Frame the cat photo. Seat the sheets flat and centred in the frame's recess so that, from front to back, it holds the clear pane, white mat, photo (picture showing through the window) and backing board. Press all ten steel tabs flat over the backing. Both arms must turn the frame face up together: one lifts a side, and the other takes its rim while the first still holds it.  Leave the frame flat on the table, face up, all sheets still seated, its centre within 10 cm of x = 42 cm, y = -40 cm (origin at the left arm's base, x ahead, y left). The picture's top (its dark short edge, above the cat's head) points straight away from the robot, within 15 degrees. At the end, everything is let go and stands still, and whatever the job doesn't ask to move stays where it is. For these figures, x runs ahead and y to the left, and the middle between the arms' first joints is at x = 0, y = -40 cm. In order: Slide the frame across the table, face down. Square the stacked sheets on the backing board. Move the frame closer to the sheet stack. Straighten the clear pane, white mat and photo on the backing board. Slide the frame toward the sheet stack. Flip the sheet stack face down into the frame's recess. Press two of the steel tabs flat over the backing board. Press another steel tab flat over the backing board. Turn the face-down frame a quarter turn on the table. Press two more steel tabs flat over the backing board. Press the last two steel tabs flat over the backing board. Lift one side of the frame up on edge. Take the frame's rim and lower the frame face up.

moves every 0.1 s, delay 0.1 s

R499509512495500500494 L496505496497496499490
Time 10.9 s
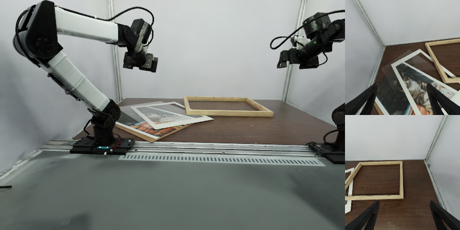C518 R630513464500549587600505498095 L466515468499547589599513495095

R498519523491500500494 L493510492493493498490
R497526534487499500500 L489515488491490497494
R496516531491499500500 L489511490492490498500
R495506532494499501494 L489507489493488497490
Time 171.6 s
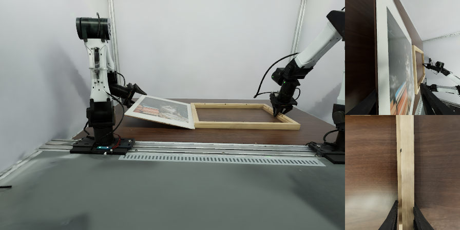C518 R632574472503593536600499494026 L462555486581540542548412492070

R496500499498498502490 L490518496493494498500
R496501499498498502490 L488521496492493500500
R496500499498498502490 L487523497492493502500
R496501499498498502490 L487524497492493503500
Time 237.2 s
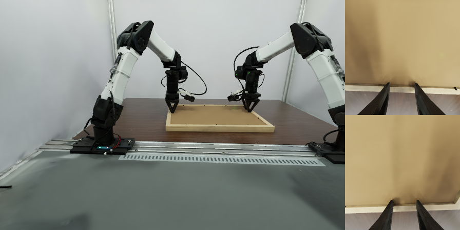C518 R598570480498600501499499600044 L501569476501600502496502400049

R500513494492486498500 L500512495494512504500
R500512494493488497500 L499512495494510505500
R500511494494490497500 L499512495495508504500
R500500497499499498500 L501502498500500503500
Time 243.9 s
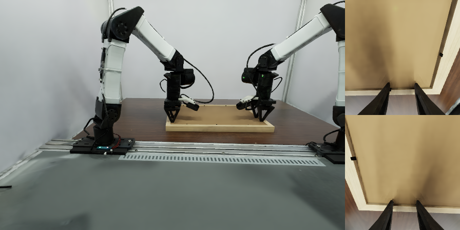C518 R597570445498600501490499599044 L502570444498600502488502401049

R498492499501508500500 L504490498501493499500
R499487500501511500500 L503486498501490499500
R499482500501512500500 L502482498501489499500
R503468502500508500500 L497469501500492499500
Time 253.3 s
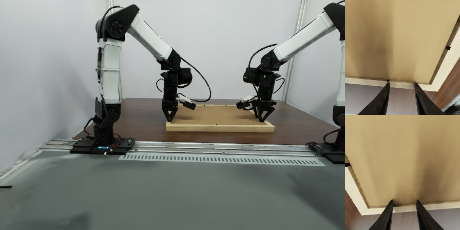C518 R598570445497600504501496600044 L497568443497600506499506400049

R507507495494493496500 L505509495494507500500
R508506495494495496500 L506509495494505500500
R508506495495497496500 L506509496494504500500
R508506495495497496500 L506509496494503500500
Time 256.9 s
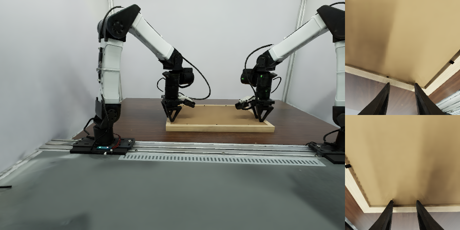C518 R598570445500600498506502600044 L498568443495600506532508406049

R504509494494500500500 L500495503
R504509494494500500500 L500498501
R504509494494500499500
R504509494494500499500 L499502499
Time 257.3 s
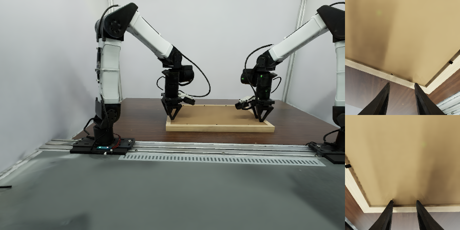C518 R598570445500600498506502600044 L499566444496599509533510406049

R504509494494500500500 L499503499
R504509494494500500500 L499503499
R504509494494500500500 L499502499
R504509494493500499500 L498502499
R504509494494500500500 L498502499
R504509494494500500500 L498502499
R504509494494500500500 L499502499
R504509494494500500500
R504509494494500500500
R502502497497499500500 L500505499
R500496500501498501500 L501509500
R500490500 L501511500
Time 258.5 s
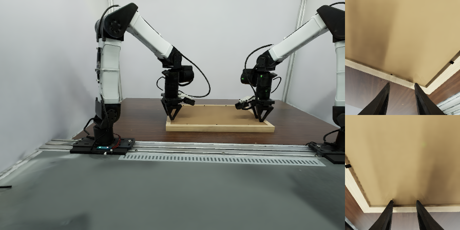C518 R598570445500600498506502600044 L498567444496599509533510406049

R501484501 L502512500
R501478501 L500511499498500501500
R501473501 L499510497497500502500
R502474517502503501500 L499508497497501502500
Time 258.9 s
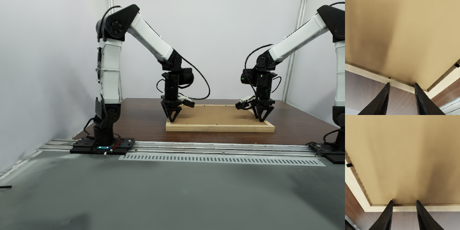C518 R598569444501600496506504600044 L499569444496600509533510406049

R502477534505508502500 L498508495497502502500
R502482539505509502500 L497507495497503502500
R506490544504512500500 L498507495497507502500
R507496543503513499500 L499507495497512502500
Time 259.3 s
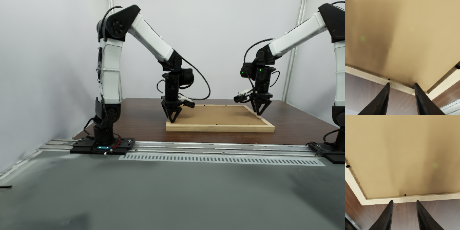C518 R597564453499600501512499599044 L499569444496600509533510406049

R506495540503513499500 L499507495497513503500
R506494543504514499500 L499507494497516503500
R507492544504514499500 L499507494497518503500
R506493542504513499500 L499507494497518503500
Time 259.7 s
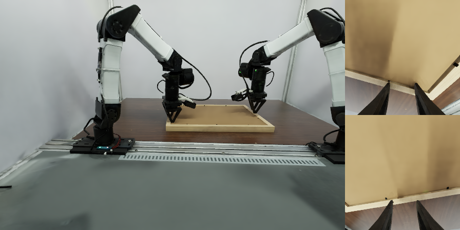C518 R598565465500600504523496597044 L499569444497600509523509403049

R507494537503513499500 L499507493497518503500
R508494530502511499500 L499507493497517503500
R507494526502510499500 L499507493497516503500
R507494523502509499500 L498507493497514503500
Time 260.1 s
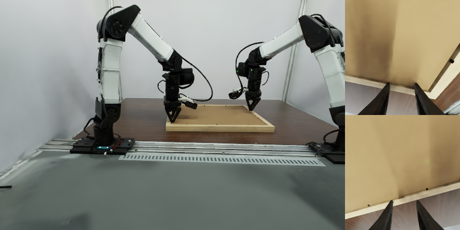C518 R598565475501600506533494594044 L500569444499600509511509401049

R507494519502508499500 L498507493497512503500
R506494514502506500500 L497507493497509503500
R505496510501504500500 L497507493496508504500
R505499508501503500500 L497507493495508504500
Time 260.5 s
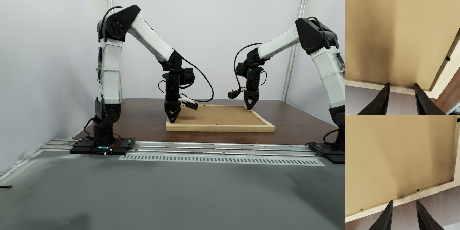C518 R599566478502600507537493593044 L501569444499600509504509400049

R504499508501503500500 L497507493494507504500
R504501508501503500500 L497508494493506503500
R504502508502503500500 L497509494491504504500
R504502509502502500500 L497509493490503503500
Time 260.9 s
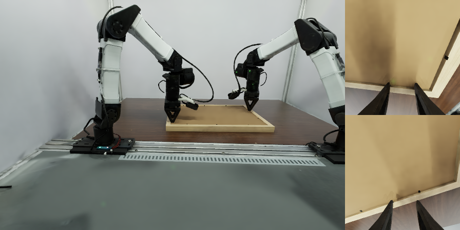C518 R599567478503600506537493593044 L501569444499600508500508400049

R504501508 L497509492488502503500
R504501507 L496509492486501503500
R504500506 L496509492487501503500
R505499506 L496508492489501503500
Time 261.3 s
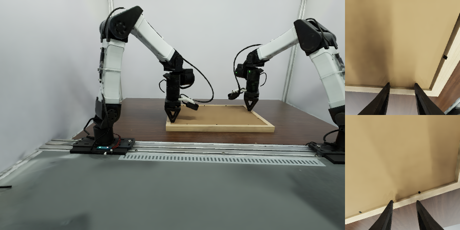C518 R599567478503600506537493593044 L501569444498600502499502400049

R504499506 L496508492491501502500
R504499506 L496508492492501502500
R503499505 L496508492492501503500
R501499504 L496508492493501503500
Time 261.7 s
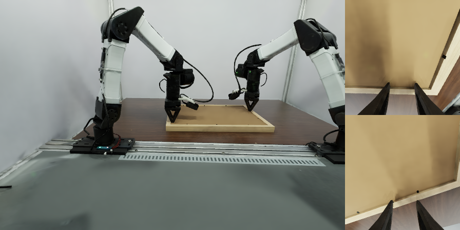C518 R600568479503600506538493592044 L501569444499600501499501400049

R499498503 L496508492493501503500
R498497503 L496508492493501502500
R498498502 L496508492493501502500
R498498502 L496508492493501502500
R499498501 L496508492493501502500
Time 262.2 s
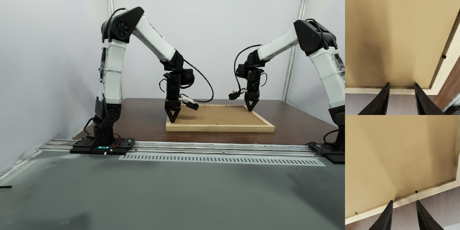C518 R600568480503600507539492592044 L501569444499600501499501400049

R499498501 L496508492493501502500
L496508492493501502500
L496508492493501502500
L496508492493501502500
L496508492493501502500
L496508492493501502500
L499502495496500501500
L501495498499500500500
L501489498
L501483498
L501478498
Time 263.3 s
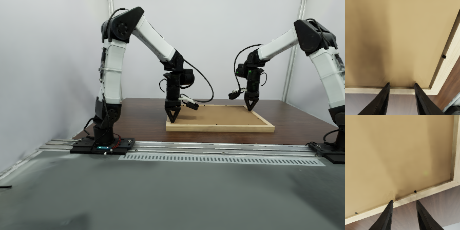C518 R600567480503600507539492592044 L501569444498600500499500400049

L502472499
L503475516502495498500
L502480531503491498500
L501485534504490498500
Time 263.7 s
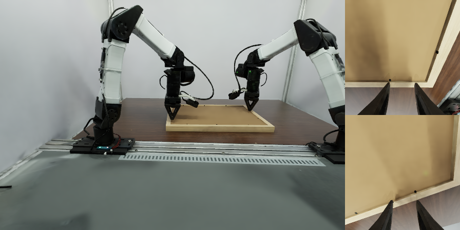C518 R600567480503600507539492592044 L501564446498600500501500400049

L499491541504487500500
L497498542503486502500
L499499538502488502500
L498498542503486501500
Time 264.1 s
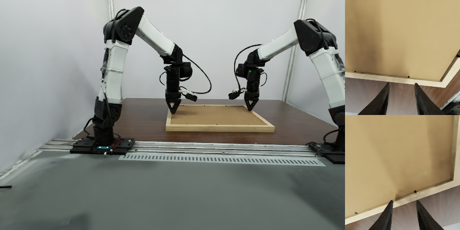C518 R600567480503600507539492592044 L501563458499600503513503401049

L498496540503487501500
L499496539504487501500
L498497535503488501500
L497498528502490501500
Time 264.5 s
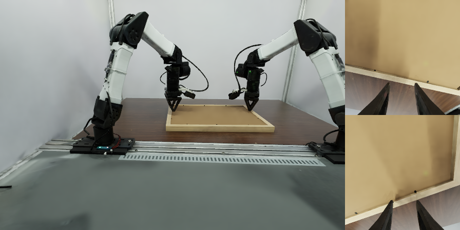C518 R600567480503600507539492592044 L501564469498600506524507403049

L497498524502491501500
L498498521502492501500
L498498518502493501500
L499497514501495501500
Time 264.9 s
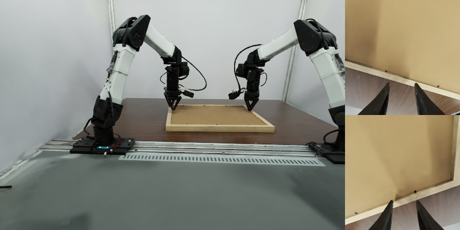C518 R600567480503600507539492592044 L500564474497600507529508405049

L499500510501496501500
L499502508501497501500
L499503506501497501500
L498505506
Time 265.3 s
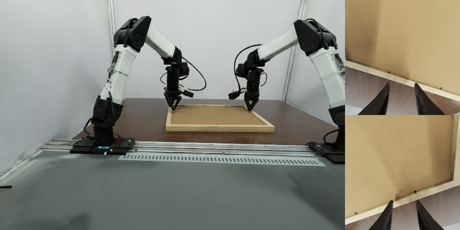C518 R600567480503600507539492592044 L500565475497600508531508405049

L498508505
L499508505
L498507505
L497506503
L497506503
L497505503
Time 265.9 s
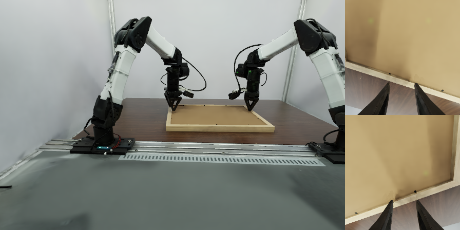C518 R600567480503600507539492592044 L500565476497600508531509405049

L497505503
L497505502
L498503502
L499500502
hold
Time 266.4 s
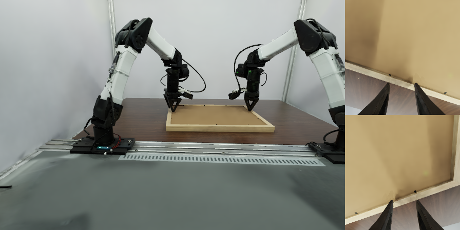C518 R600567480503600507539492592044 L500566476496600508533509406049

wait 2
R501504501 L499503501
R503508502 L498507503
R503510501 L498510503
R503513501 L498511501
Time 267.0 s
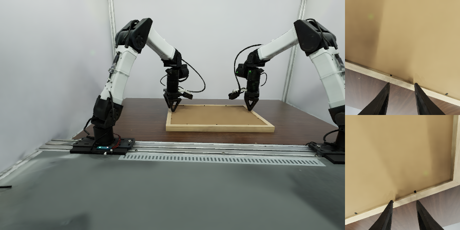C518 R600567481503600508539491592044 L499567477496600508534509406049

R503516497497500500500 L499511497498501500500
R504518493495500499500 L499510495497502501500
R504519492495498499500 L498511493496503502500
R504521491494497499500 L497511492496504502500
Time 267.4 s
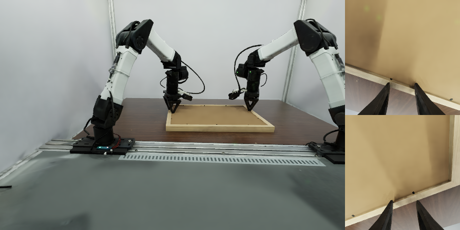C518 R600568481503600508539491592044 L499569477496600508534509406049

R502520490494491499500 L498511491495509502500
R500517492495484499500 L499512491495515502500
R499516492495478499500 L500512491495521502500
R499516492496474499500 L501512490495525502500
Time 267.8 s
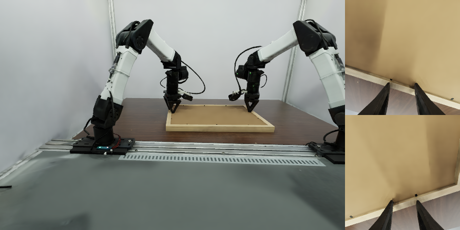C518 R600569480501600507532493595044 L500569478497600508528509404049

R499515491496473498500 L501512490495526502500
R500515491496473498500 L501512489495527502500
R502513492495478498500 L500512489494522503500
R504513492493482497500 L499511489493518503500
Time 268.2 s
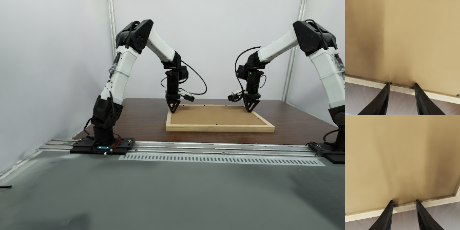C518 R599570480498600507511493599044 L501569478500600509509509401049

R505514491491488497500 L498513488491513503500
R503515492489492497500 L498513489489509503500
R504515492486495497500 L496514490487507504500
R505516492485497497500 L496514490485505503500
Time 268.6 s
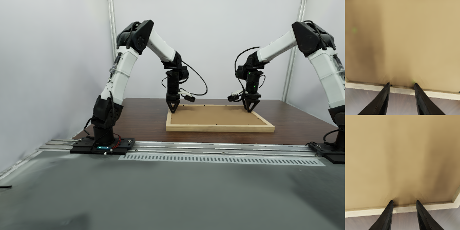C518 R598570480499600503503497600044 L501569478499600505502505400049

R506515492486498498500 L495513489486504503500
R506515491488498498500 L494513488488503503500
R506515490490498499500 L494513488490503502500
R506515490492498498500 L495513489492503502500
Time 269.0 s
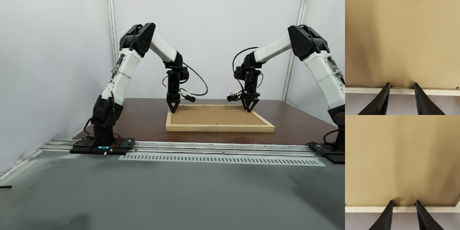C518 R598570481499600497503503600044 L502569478498600500501500400049

R504506493497499499500 L497504493496502501500
R503496497501499500500 L499495496500502499500
R503490497 L499490496
R503485497 L499484496
R503478497 L499477495
R503471497 L499470496
R505459491 L497458490
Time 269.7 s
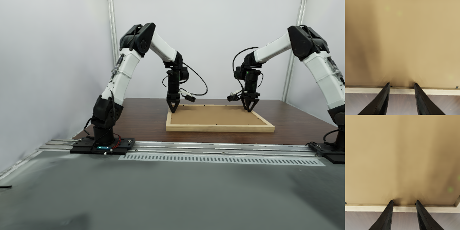C518 R599569480500600496503504600044 L501569477498600499501499400049

R505449486 L496448486
R507453480503499501500 L494452481
R507461479503499501500 L495457480502502498500
R506474479 L496468481502502498500
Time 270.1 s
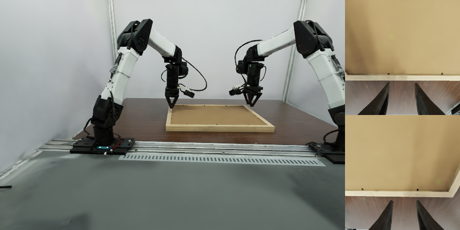C518 R600558478499600499503501600044 L499559475498600499501499400049

R506488478 L495480480
R506494481 L496488479
R505493483 L497488480
R504489486 L499485482
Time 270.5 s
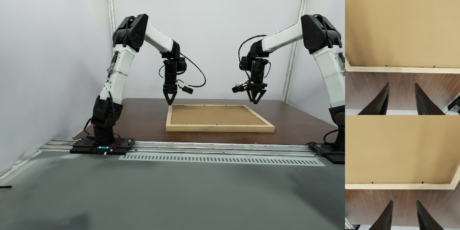C518 R602558473500600496503504600044 L497558471497600498501498400049

R503487487 L500483483501502498500
R502487489 L501483485502502498500
R501490491 L502485487501502498500
R500492494 L503487489501502498500
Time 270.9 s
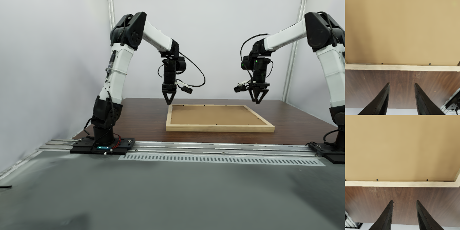C518 R603556470500600496503504600044 L496556469497600499501499400049

R500493495 L503488491501502498500
R499493496 L503488491
R499493496 L503488491501502498500
R499493498 L503488491501502498500
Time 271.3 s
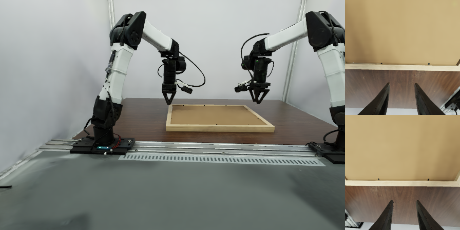C518 R603555469500600496503504600044 L496556469497600499501499400049

R498494499 L503488492
R498498500 L502492494
R498501500 L500498496
R499502500 L500502498
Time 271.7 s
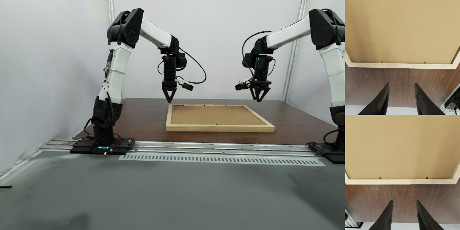C518 R603554469499600498502502600044 L497553467499600501500501400049

L500503499
L501503499
L501503500
L501503500
L501503500
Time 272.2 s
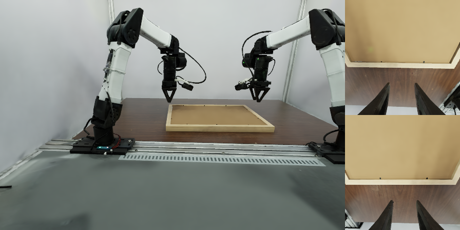C518 R603554469499600498502502600044 L497553467499600500500500400049

L500503500
L500502501
L500503501
L500502501
R499507507502507499500 L501508507502494501500
R498512515504515499500 L502513514503487501500
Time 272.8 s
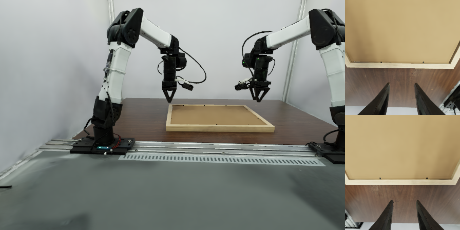C518 R603554469499600498503502600044 L497553466499600500500500400049

R497517521505521498500 L503518520505481501500
R496522525505524498500 L503520525507478501500
R496524526505525498500 L503519526509477502500
R495521526506524498500 L502517526509478502500
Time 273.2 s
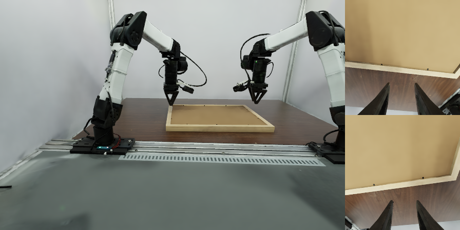C518 R602559473501600501522499597044 L499558470498600501517501401049

R495514524507520499500 L501514523508481502500
R495511519506514499500 L499513518507487501500
R495510516505508500500 L499511514506492501500
R496510513504505500500 L498510512505495501500
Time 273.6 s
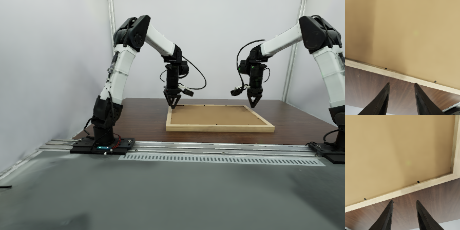C518 R602563477502600505537494593044 L500563473497600504530505405049

R497512510502503500500 L498509511505497501500
R498514507 L498510511504497501500
R499517505 L497511510504498501500
R500517504 L497510510504498501500
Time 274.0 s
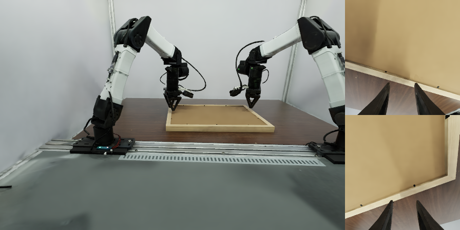C518 R601564479502600508539492592044 L500565474497600505531505405049

R500515503 L497507509504498502500
R500511502 L497504509503498502500
R500509502 L497502510503499502500
R501509501 L497501509504499501500
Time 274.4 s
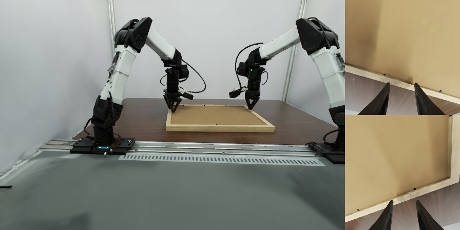C518 R600566480502600508539492592044 L500567473497600504532505405049

R501508501 L497500510504499501500
R501508501 L497499510504499501500
R501505500 L497499508503499501500
R500502500 L497499506
